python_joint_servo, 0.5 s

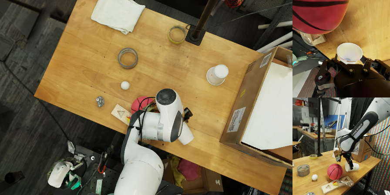R joints -16 7 8 -134 -27 130 132, 460 -126 43, -17 -30 -94, 86 -50 0, 82. Camera 368 -11 1361, 12 5 -99, 39 -92 0
arm.servo_j([-0.276, 0.124, 0.139, -2.342, -0.475, 2.276, 2.298])
arm.gripper.move(0.082)

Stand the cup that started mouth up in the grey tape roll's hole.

arm.servo_j([-0.322, 0.068, 0.129, -2.397, -0.322, 2.372, 2.127])
